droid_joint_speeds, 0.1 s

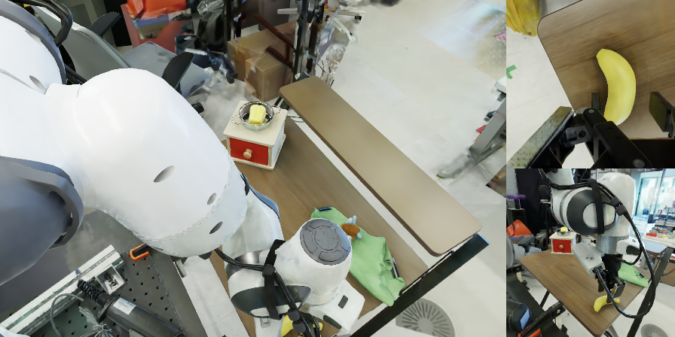R joints -12 36 -3 -125 4 162 2, 524 -139 41, 0 0 -100, 33 94 0, 53. Camera 336 -286 807, 30 55 -78, 88 -47 0

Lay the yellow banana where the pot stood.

[0.00, 0.09, 0.01, 0.03, 0.01, 0.06, 0.00, 0.39]
